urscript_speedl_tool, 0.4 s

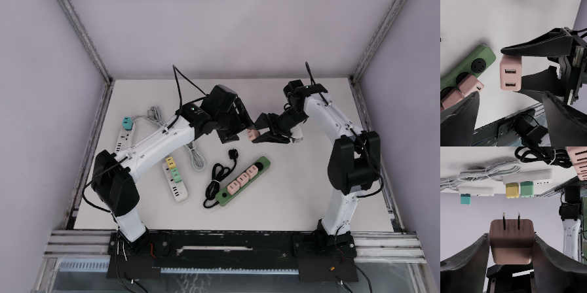R 104 771 480, -62 77 -11, 16 -1 -99, 41. L 60 727 470, 51 73 45, 77 -63 14, 65. Camera 945, -2 87 49, 100 3 0

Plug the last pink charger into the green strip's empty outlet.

speedl(in_tool([0.000, 0.000, 0.000, 0.00, 0.00, 0.00]), a=5) # right
rq_move(255) # right
speedl(in_tool([0.001, 0.008, 0.051, -0.12, 0.02, 0.02]), a=5) # left
rq_move(55) # left
